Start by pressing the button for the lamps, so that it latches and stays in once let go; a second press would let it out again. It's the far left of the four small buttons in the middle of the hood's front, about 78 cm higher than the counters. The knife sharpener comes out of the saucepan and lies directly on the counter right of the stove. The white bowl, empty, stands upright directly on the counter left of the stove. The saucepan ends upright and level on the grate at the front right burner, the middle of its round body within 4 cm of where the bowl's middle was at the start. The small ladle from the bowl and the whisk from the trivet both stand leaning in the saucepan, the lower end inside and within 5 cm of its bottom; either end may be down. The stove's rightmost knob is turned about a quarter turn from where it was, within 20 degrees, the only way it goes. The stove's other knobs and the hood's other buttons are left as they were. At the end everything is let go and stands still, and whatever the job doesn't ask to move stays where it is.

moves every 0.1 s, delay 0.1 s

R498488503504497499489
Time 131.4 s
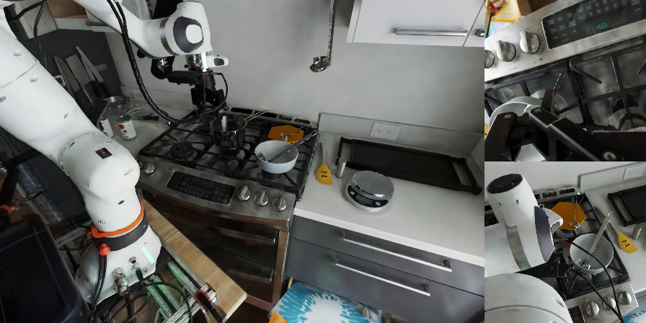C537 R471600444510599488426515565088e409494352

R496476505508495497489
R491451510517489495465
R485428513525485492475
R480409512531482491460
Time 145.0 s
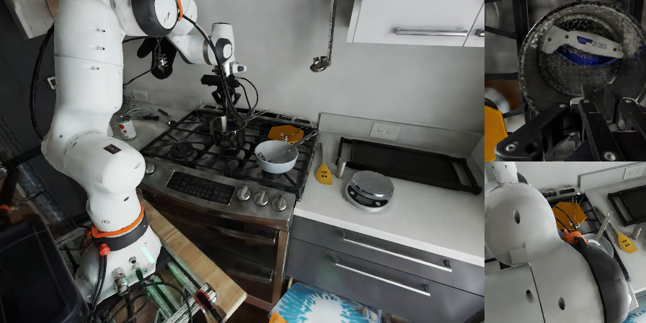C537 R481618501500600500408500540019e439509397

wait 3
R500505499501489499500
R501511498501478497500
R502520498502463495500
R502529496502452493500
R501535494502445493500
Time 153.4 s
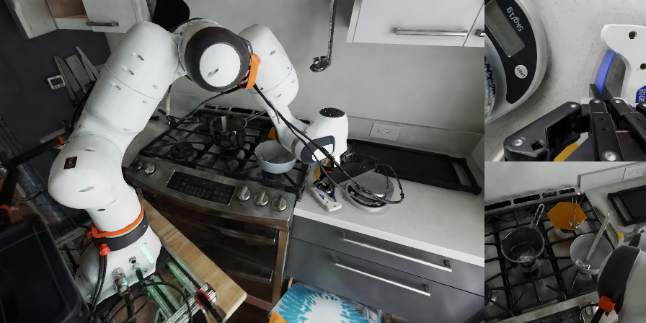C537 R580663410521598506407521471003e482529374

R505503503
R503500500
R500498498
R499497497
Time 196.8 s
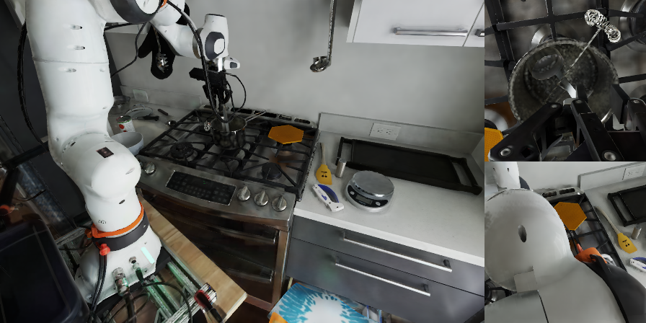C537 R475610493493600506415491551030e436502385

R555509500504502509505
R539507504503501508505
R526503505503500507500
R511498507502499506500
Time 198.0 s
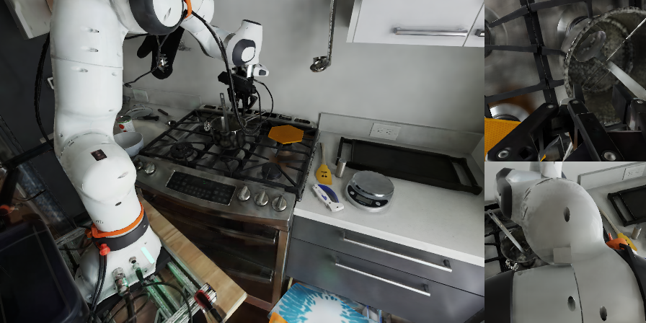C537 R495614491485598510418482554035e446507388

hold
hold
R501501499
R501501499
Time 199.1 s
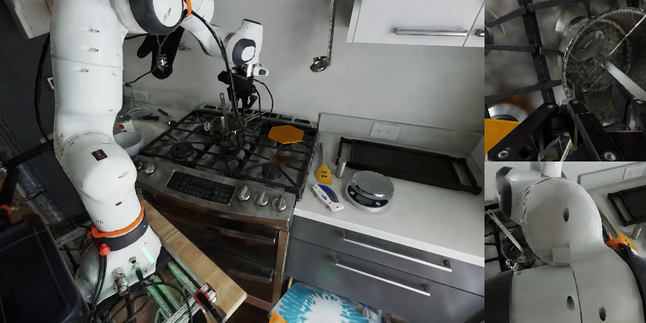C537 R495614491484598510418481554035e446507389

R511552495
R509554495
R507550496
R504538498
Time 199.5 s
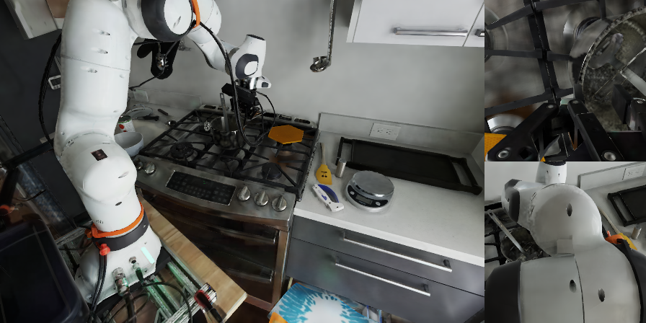C537 R497627489483598509418481554035e450511392

R502527499
R501518499
R500512499
R500507499
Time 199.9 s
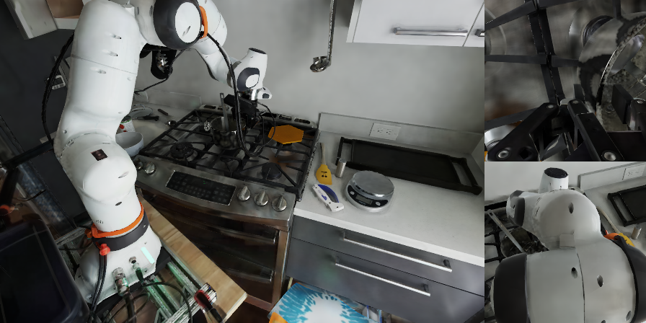C537 R498637489482598509418480554035e453514395

R500504498
R500502498
R500501498
R500501498
R500501498
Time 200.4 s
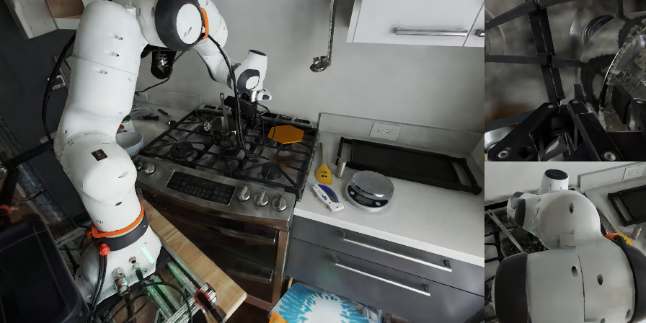C537 R498638489482598509418480554035e453515395

R499501498501499498465
R499500497500499499465
R499498498500499499466
R499497498500500500482
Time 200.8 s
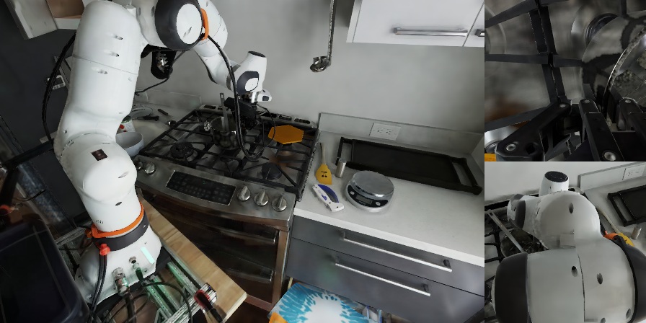C537 R498639489484598510418481553014e453515395

R499496498500500500491
R500496498500500500491
R500496498500500500491
R500496498
R500497498
R500497499
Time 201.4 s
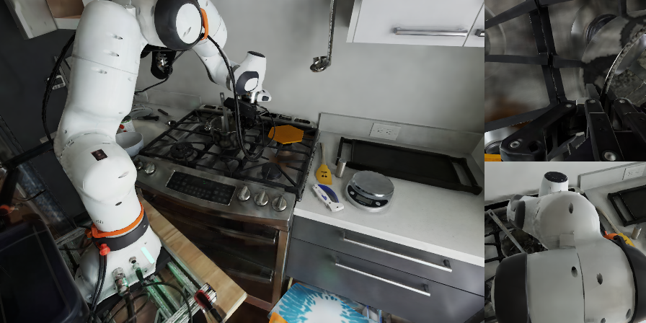C537 R498639489484598510418481553009e453514395

R500497500
R501497500
R501497501
R501497501
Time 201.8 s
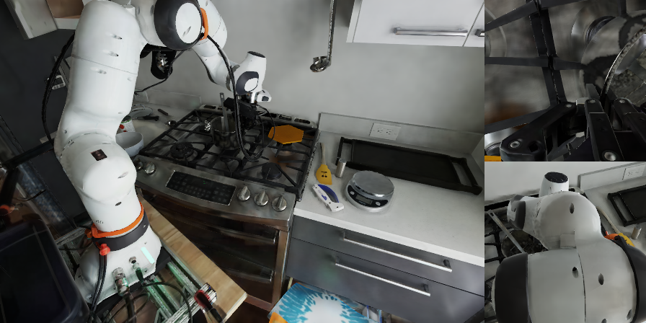C537 R498639489483598510418480554009e453514395

R501497501
R501497502
R501497502
R500485502
R499473502500501501491
R502461497500500502491
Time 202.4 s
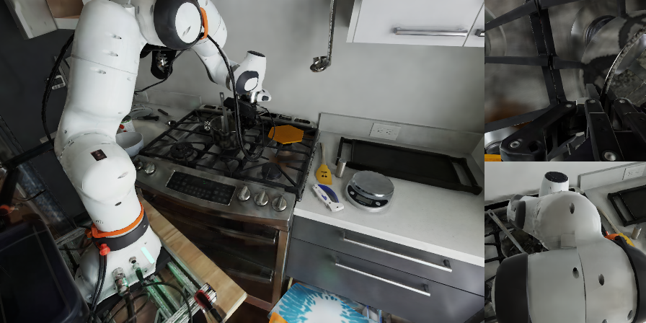C537 R498638489484598511418481553009e453514394

R506452493
R521459478
R534470465
R546485456
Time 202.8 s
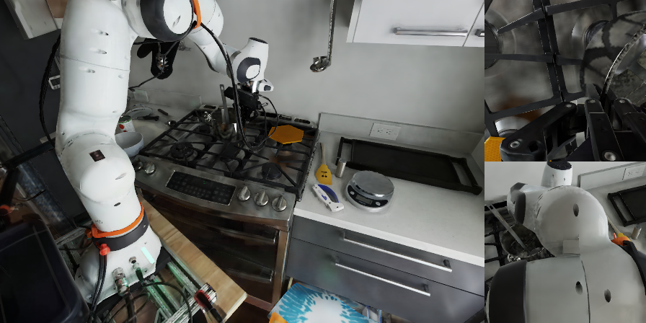C537 R501626485484598510417481553009e450509389

R551497452
R554503455
R555504461501501503491
R553503464502501503491
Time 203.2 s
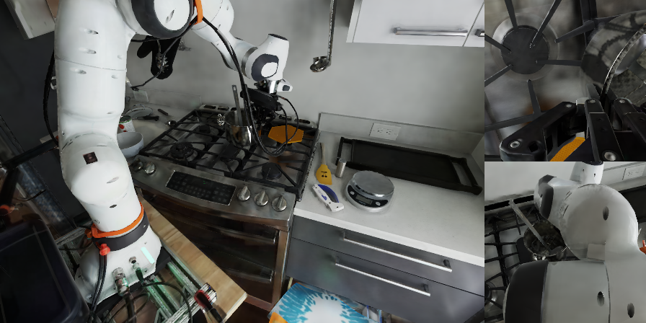C537 R517623469484598509417482553009e453508383

R553502466502501503491
R554502467502501503491
R556502467502501503491
R554506470502500503491
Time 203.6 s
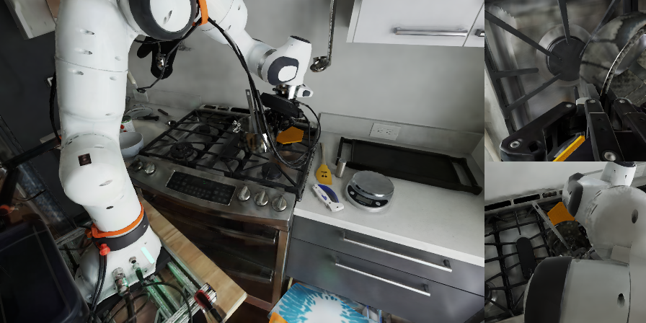C537 R532623453485598509417483553009e456508380

R551510473502500503491
R539519485502500503491
R527526496502501502491
R513530505502501502491
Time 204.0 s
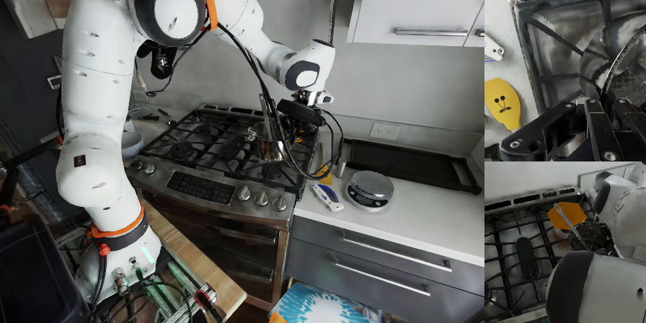C537 R545625441485598509417482553009e461510377

R505532510
R504527512
R503523511
R502519511
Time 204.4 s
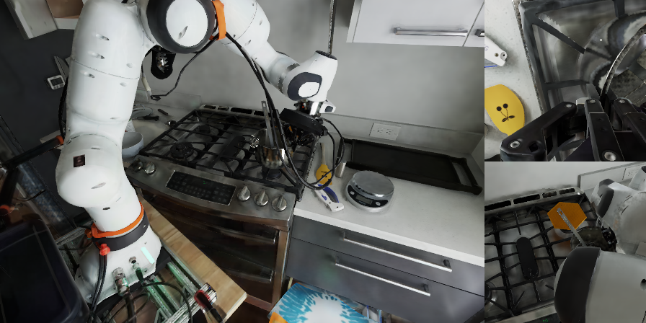C537 R547632441484598509417482553009e465513378

R502517510
R502516510
R502517510
R502518509
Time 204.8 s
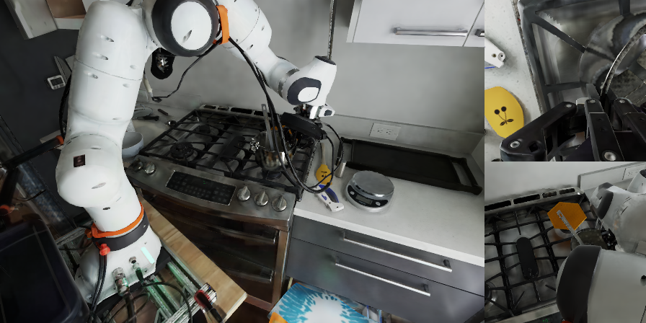C537 R547635441484598509417482553009e466514379

R501519509
R501516509
R501512509
R501508509
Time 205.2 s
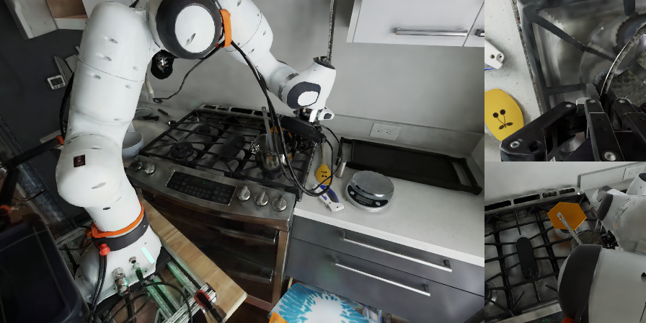C537 R547638441485598509417482553009e467516380

R501506509501501501491
R501505509
R501505509
R502505508
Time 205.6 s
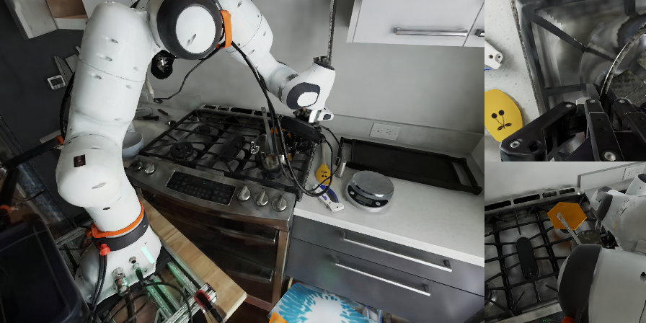C537 R547639442484598509417482553009e468516380

R503505506
R504504504
R504504503
R503503501
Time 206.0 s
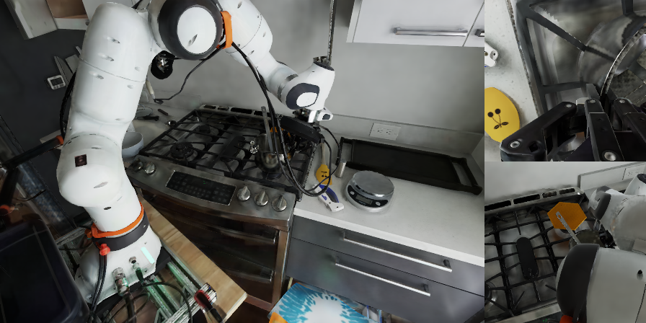C537 R547639443484598510418481554009e468517381

R501503500
R500503499
R498503499
R498503499
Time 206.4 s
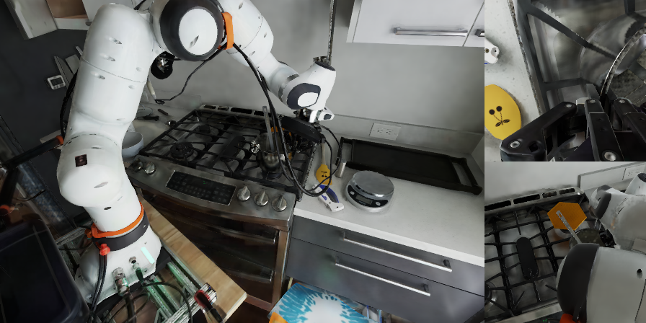C537 R548639444484598511418481554009e468517381

R498503499
R498503499
R498503499
R498503499
R498503499
R498503499500499501527
R498503499500499501527
R498503499500499501527
R500502499500500500515
